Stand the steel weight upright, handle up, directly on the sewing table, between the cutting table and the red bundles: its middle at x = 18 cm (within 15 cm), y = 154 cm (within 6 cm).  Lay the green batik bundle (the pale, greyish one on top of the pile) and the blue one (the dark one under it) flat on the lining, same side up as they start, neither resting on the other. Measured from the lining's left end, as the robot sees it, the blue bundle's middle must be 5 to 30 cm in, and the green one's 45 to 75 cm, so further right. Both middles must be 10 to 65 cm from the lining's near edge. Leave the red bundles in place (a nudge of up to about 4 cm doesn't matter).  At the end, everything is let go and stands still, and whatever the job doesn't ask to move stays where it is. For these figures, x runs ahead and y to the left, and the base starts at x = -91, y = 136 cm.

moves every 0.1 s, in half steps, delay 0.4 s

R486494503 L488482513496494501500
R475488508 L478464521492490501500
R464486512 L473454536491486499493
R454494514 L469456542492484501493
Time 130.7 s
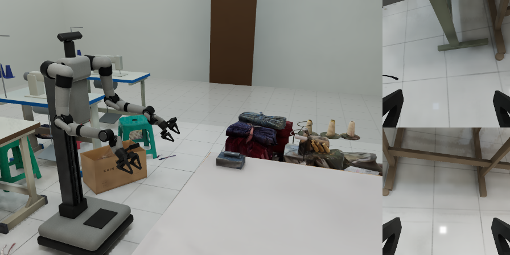C521 R427711646567564463467481407089e319659697 L474716777572568487462523410089e362660809

R452492510 L468456538491484504492e455518494
R454490509 L469454536490486502500e458518486
R456488508e460514524 L468452529487486501494
R455488511e461512526 L465456526488488502500
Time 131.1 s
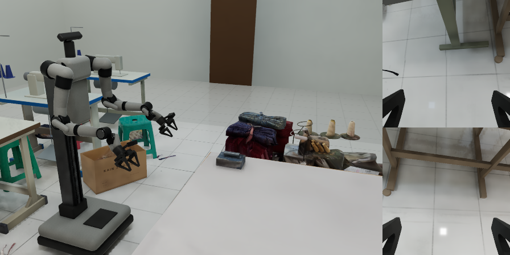C521 R423707648568564464468482407089e314661697 L469707783573568490470518406082e355662810

R454490514 L468456529488486502493
R456490515 L470452529487486501495
R458490508 L472456528487486501494
R466492511 L475464525490488502500e484508474
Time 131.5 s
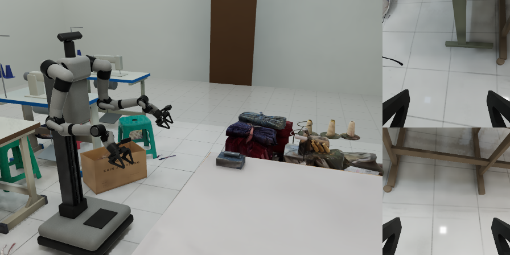C521 R414704650568564463467481407089e305663700 L462698791573568495480513403075e348665809

R473494513 L479472519492490501500e488506475
R481498507 L490482506494496500500
R484498504 L491486505496496500495
R484496504 L491484505494496500495
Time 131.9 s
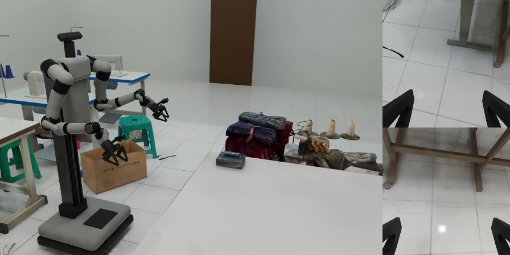C521 R408702652568564463467481408089e299664702 L457690797573569497489507401067e344666808

R485494506 L492482507494496500500
R485498506 L493484505
R487498505 L494486500494498500500
R486498503 L494488502494498500500
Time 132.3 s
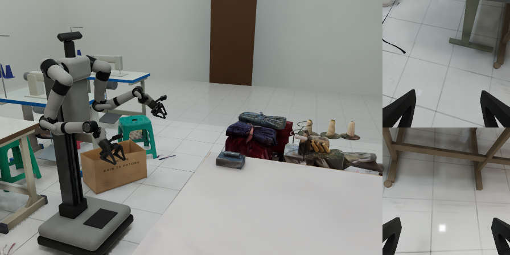C521 R405701653568564463467481407089e296664703 L455686800572569498493505400063e342667805

R487496505 L494488500494498500500
R489498504 L494488500
R491500504 L497492497
R494500502 L500496494
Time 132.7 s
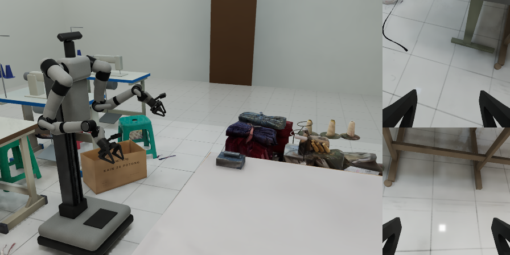C521 R403700653568564463467481407089e294664703 L453684803572569500496503400061e342667804

R496500501 L499498492
R496500501 L500498494
R496500501 L502496493
L502496493
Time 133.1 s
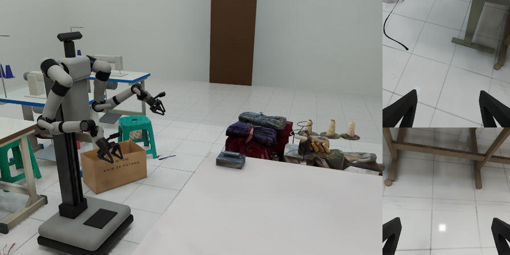C521 R402700654568564463467481407089e293664704 L452682804572570500498503400061e342667804

L500496496
hold
hold
B505500497
B510500494
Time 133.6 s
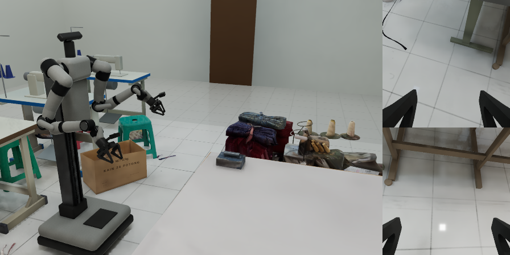C521 R401700654567564463467481407089e293664704 L452682803572570499497502400061e342667804

B515500493
B518500491
B519500491
B519500490
B519500490
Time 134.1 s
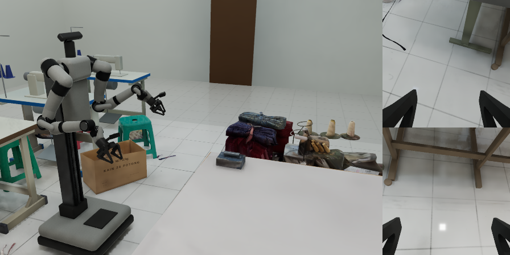C521 R402700653567564463467481408089e293664704 L453682802572570498496501400061e343667803

B519500491
B519500491
B519500491
B519500491
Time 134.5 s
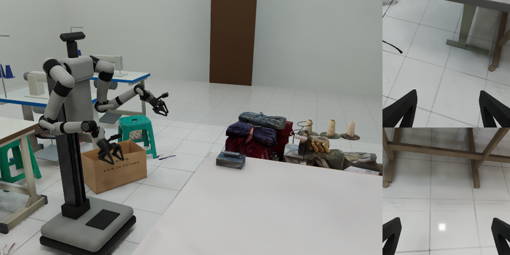C521 R404700649566564461464481408089e297664702 L459682797572570496494501400061e349667800

B519500490
B519499490
B519499491
B519499491
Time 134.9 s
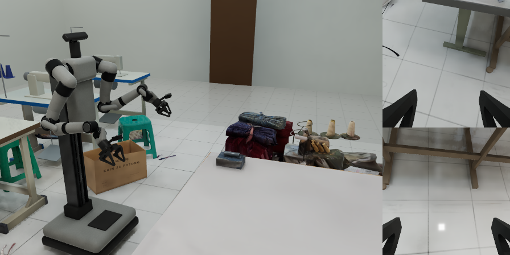C521 R406700646566564460463481409089e300664701 L464682792572570495492501400061e353667798

B519499491
B519499491
B519499490
B519500490
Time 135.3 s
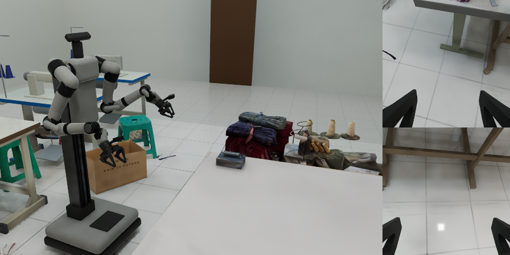C521 R408700642565564459461481410089e303664700 L469682787572570494490501400061e359667796

B519500491
B519500491
B519499491
B519499491
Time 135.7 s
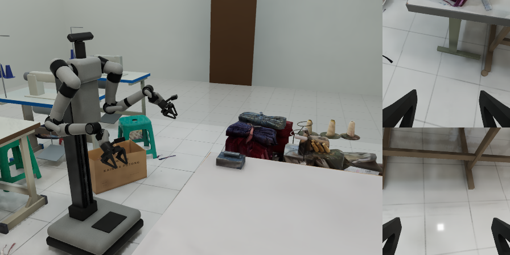C521 R410700638564564457459481411089e307664698 L475682782571570492488501401061e365667792

B519499490
B519499490
B519499491
B519499491
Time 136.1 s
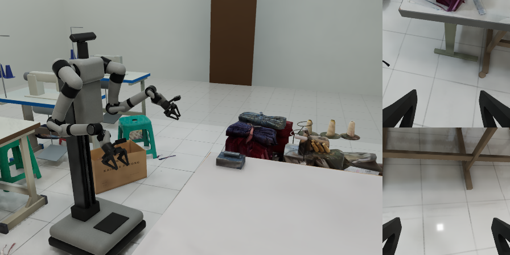C521 R412700634563564456457481412089e310664696 L480682777571570491486501401061e370667790

B519500491
B519500491
B519500491
B519499491
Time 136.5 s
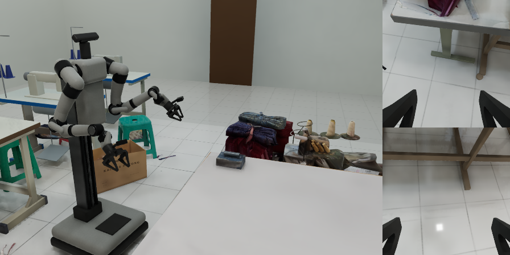C521 R414700630562564455455481413089e313664694 L484682771571570489484501401061e375667786

B519499490
B519499490
B519499490
B519499491
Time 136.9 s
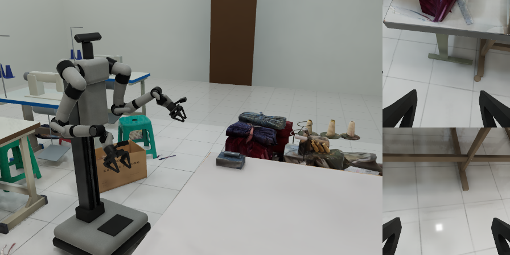C521 R416700627561564454454481413089e316664693 L488682767571570488482501402061e379667784

B519499491
B519500491
B519500491
B519500490
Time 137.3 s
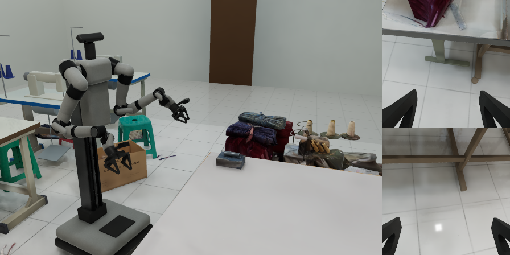C521 R417700623560564452452481414089e319664691 L493682761571570486480501402061e384667781

B519499490
B519499491
B519499491
B519499491
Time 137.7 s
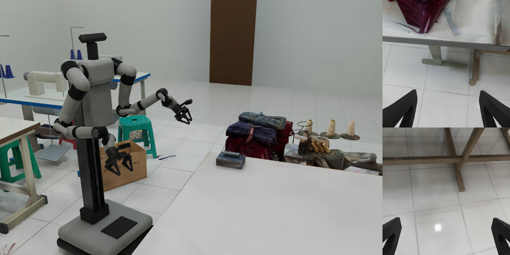C521 R419700619559564451450481415089e322664689 L498682756570570485478501402061e389667777

B519500491
B519500490
B519500490
B519499491
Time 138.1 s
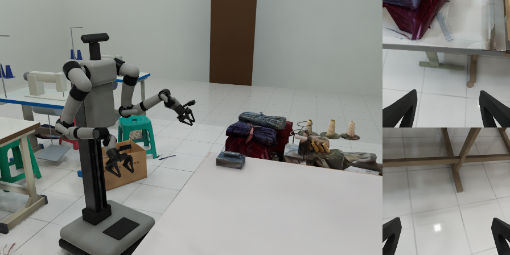C521 R421700614558564450448481417089e326664687 L502682749570570483476501403061e395667773

B519499491
B519499491
B519500491
B519500491
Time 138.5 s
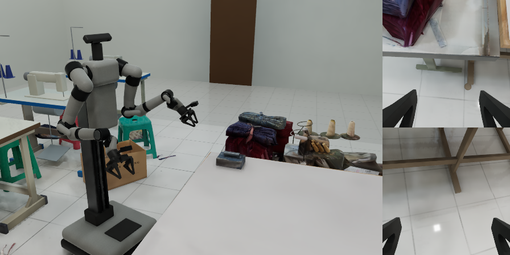C521 R422700610557564448446481418089e329664685 L507682743569570482474501404061e399667770

B519500490
B520499490
B520499490
B520499491
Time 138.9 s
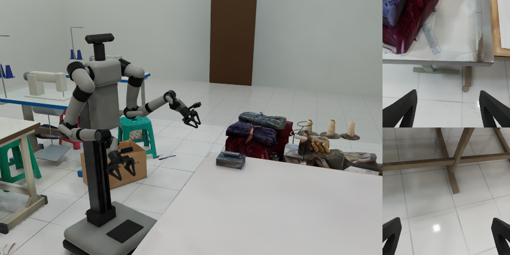C521 R424700607556564447445481419089e331664683 L510682738569570481472501404061e403667767

B519499491
B519500491
B519500491
B519500490
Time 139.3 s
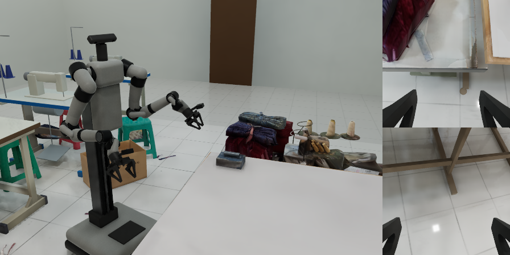C521 R425700603555564446443481420089e334664681 L514682732569570479470501405061e408667763

B519500490
B519499491
B519499491
B519499491
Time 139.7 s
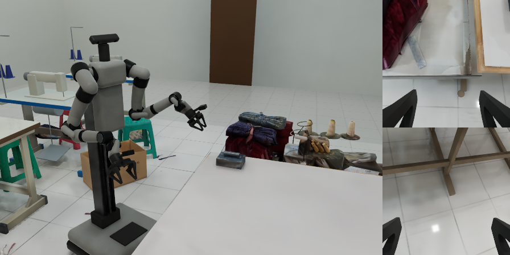C521 R426700598554564445441481421089e337664678 L519682726568570477468501405061e413667759

B519500491
B519500490
B519500490
B519499491
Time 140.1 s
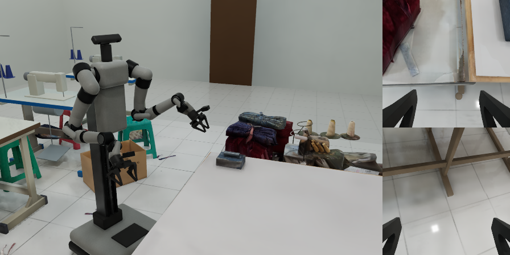C521 R427700594553564444440481422089e340664676 L522682720568570476466501406061e417667755

B519499491
B520499491
B520500491
B520500490
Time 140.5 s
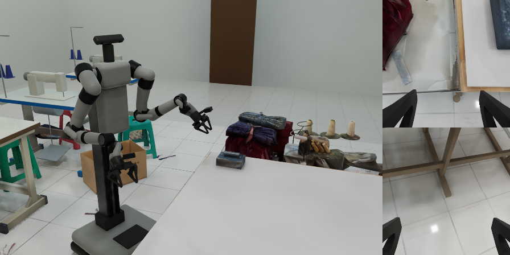C521 R428700590551564443438481424089e343664674 L526682714567570475464501407061e422667751

B519500491
B519500490
B519499490
B519499491
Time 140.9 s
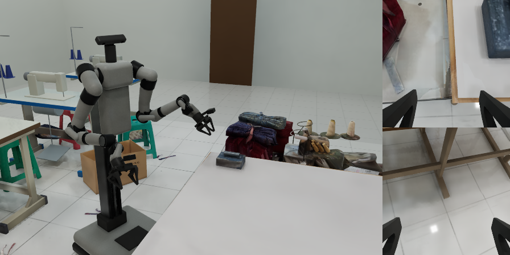C521 R429700586550564442437481425089e345664671 L529682708567570473462501407061e426667747

B519499491
B519500491
B519500491
B519500490
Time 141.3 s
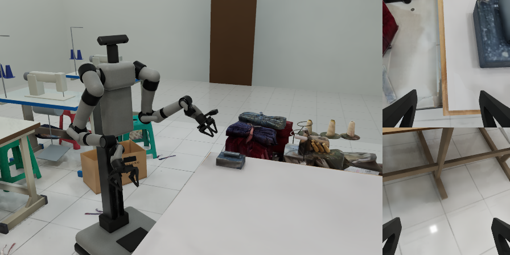C521 R430700582549564441435481426089e348664669 L533682702566570472460501408061e430667743

B519500490
B519500490
B520499491
B520499491
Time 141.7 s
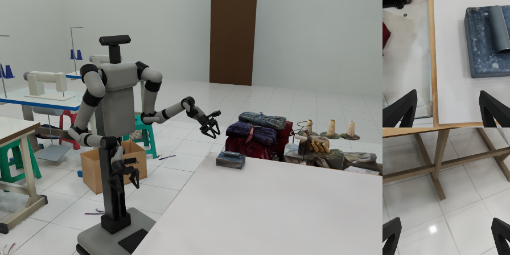C521 R431700578548564440434481428089e351664666 L536682695566570471458501409061e434667739

B520499491
B519500491
B519500490
B519500490
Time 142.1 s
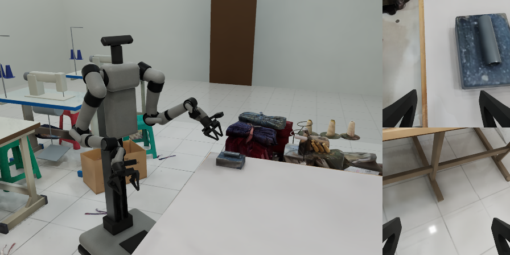C521 R432700573546564439432481429089e353664664 L539682689565570469456501410061e438667735

B519500491
B519500491
B519500491
B519499490
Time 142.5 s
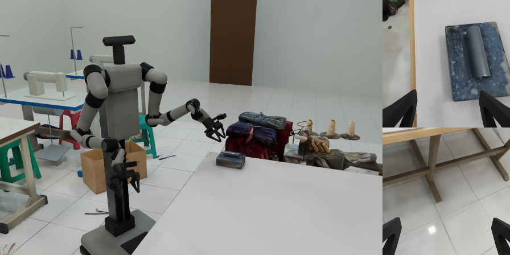C521 R432700569545564438431481430089e356664661 L542682682564570468455501411061e442667730

B519499491
B520499491
B520500490
B515500493
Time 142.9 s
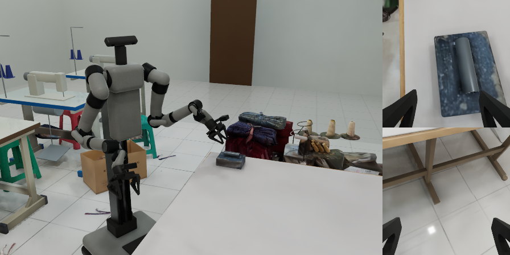C521 R433700564544564437429481432089e359664658 L545682675564570466452501412061e447667725

B509500496
hold
hold
hold
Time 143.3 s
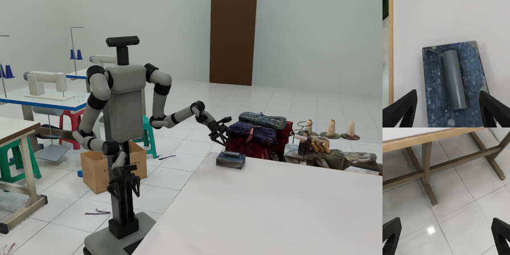C521 R433700561543564436428481433089e360664656 L548682669563570465451501413061e450667721

hold
L508516494500492500500
L516532488500486500500
L516542488502486501500
L517534493502488501500
L514528496503490500500
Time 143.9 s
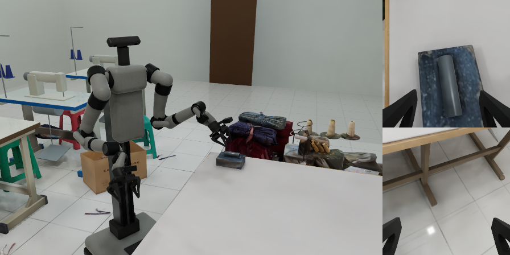C521 R434700559542564436428481434089e361664655 L549683667563570465452500412061e451667718

L508514497503494500500e491498471
L504514498e490498475
L501514493
L501518496
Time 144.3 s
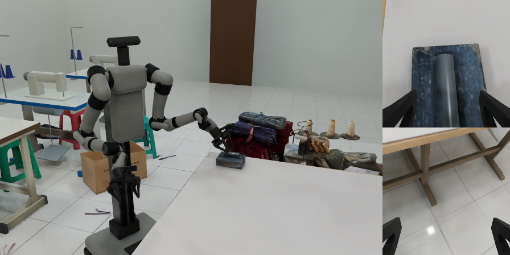C521 R434700559542564436428481434089e361664655 L551690665564571470458499409061e449667713

L501518498
L501518498502500501500
L498520499
L500516500
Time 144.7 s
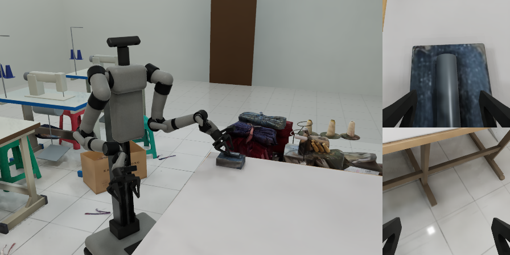C521 R434700559542564436428481434089e361664655 L552693665565571472460500408061e448667710

L500510500502500501460
L499508502502500501460e495500490
L500504500500500500460e495500490
L498502499500500500475
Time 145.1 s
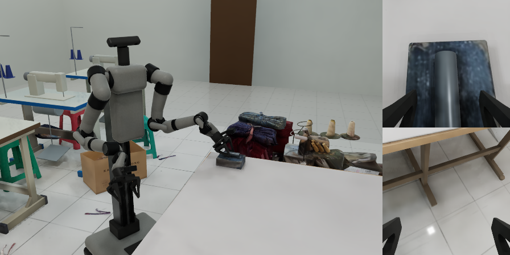C521 R434700559542564436428481434089e361664655 L552696665565571472460500408061e448667710

L498502499500500500477
L498502499500500500477
L498502499500500500477
hold
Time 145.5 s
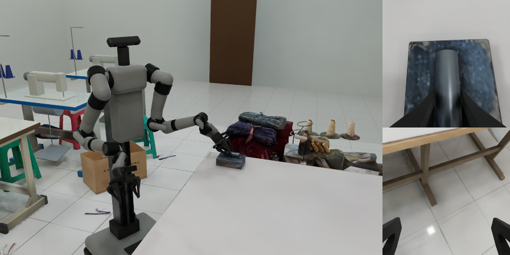C521 R434700559542564436428481434089e361664655 L552696665565571473461501408024e447667709

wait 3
L498490499
L498478499
L500464497
L503452497
L510442495
L517432493497502492490
L523432488496500489490
L529434488495500485490
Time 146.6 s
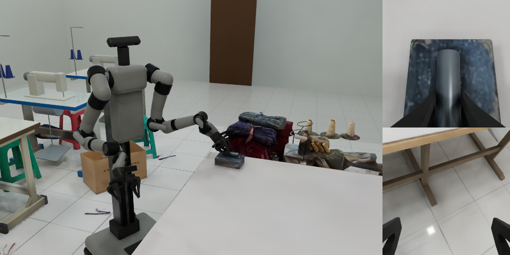C521 R434700559542564436428481434089e361664655 L550696666562574474461501408023e447667709

L532436485493500483490
L533436486493500483490
L533436486493500483490
L533436486493500483490
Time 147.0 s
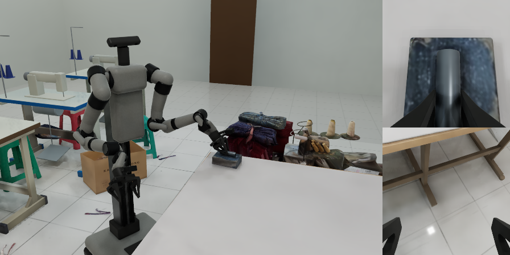C521 R434700559542564436428481434089e361664655 L548696667558578475460500408023e448667709

L532438488495500485490
L526450488495500488490
L519464493496500489490
L511478496498500493490
L507486498
L504492498
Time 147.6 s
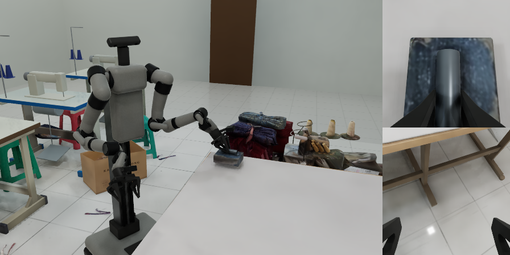C521 R434700559542564436428481434089e361664655 L550692665560575474460500408023e449667708

L504492498
L503496500
hold
hold
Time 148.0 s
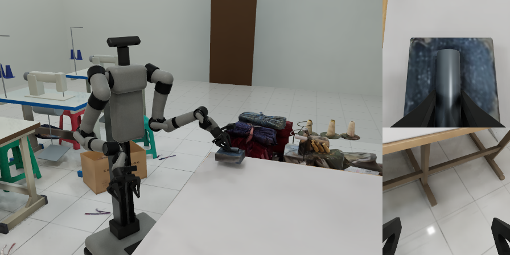C521 R434700559542564436428481434089e361664655 L551689665562573473460500408023e449666708

hold
L510498522
L520496544
L529496565
L528500569
L525502569502502501490
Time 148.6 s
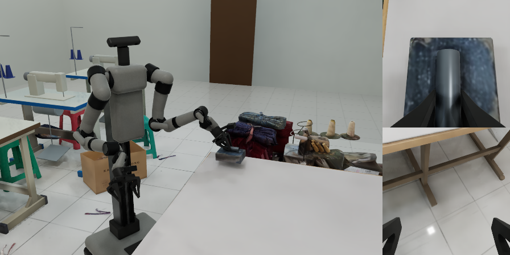C521 R434700559542564436427481434089e361664655 L552688665563573472459500409023e450666709

L521502565
L514506570502504501490
L510510577
L506512582
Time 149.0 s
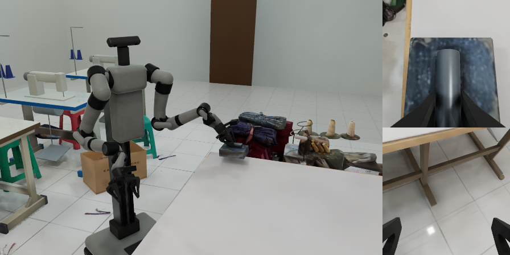C521 R433700559542564436427481434089e361664655 L558687677564572473460500408023e453666714

L505508583
L499506581
L496506581
L491508582503498500490
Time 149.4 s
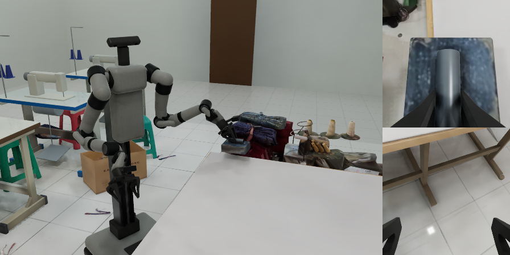C521 R433700559542564436427481434089e361664655 L561686689563572470458499409023e454666723

L488510585
L487514586e477490554
L485518588503496503490e477488554
L489542575506496502490
